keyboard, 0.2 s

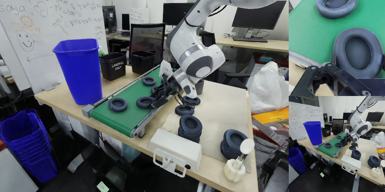R 24 375 548, -71 69 11, 15 0 99, 76. Camera 465, 0 53 85, 100 0 0

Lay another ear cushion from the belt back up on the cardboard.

> d1 r16 x22
